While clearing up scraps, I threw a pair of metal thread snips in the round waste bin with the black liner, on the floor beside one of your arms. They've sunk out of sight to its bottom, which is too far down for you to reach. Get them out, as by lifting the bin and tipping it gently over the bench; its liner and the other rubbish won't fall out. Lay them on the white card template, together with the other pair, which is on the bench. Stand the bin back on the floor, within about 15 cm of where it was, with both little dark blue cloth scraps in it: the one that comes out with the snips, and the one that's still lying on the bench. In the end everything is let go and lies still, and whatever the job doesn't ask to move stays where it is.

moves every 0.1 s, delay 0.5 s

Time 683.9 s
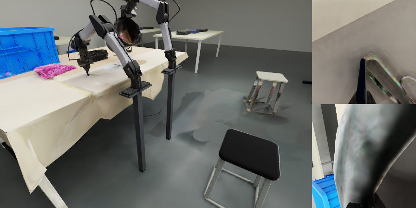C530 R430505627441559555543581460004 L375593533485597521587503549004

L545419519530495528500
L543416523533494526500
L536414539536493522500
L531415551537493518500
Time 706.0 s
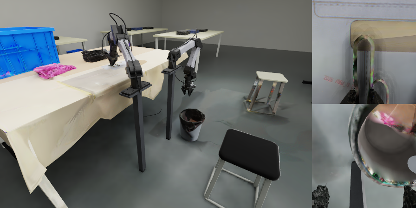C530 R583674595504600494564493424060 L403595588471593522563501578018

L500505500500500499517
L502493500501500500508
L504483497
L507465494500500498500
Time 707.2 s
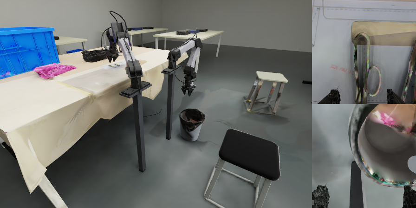C530 R583674595504600494564493424060 L405584588473593525563497578040

L508499490496501495500
L506501492497500496500
L504500494498500497500
L503501495498500498500
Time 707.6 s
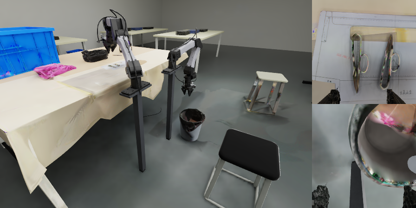C530 R583674595504600494564493424060 L406566586479592532562487577040

L503501495498500498500
L502501495
L501500497
L500499498
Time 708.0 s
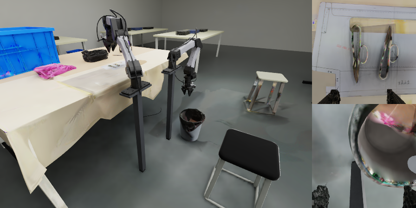C530 R583674595504600494564493424060 L407565584482593531562486577040

hold
hold
hold
hold
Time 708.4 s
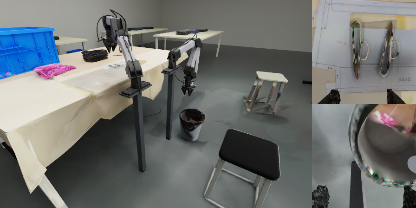C530 R583674595504600494564493424060 L408565583483594530562487577040

hold
hold
hold
hold
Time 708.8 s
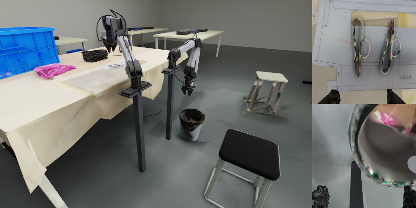C530 R583674595504600494564493424060 L408565582484594529562487577040

hold
hold
hold
hold
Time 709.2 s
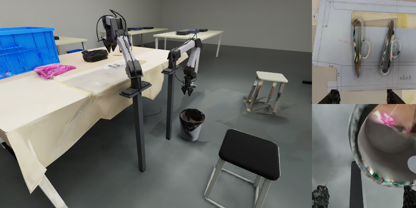C530 R583674595504600494564493424060 L408565583484594529562487577040

hold
hold
hold
hold
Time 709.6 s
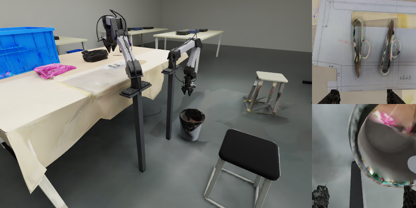C530 R583674595504600494564493424060 L408565583484594529562487577040

hold
hold
hold
hold
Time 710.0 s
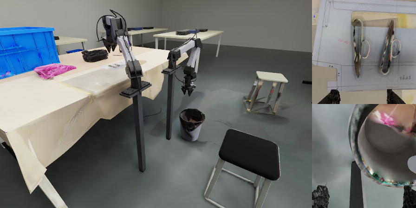C530 R583674595504600494564493424060 L408565583484594529562487577040

done
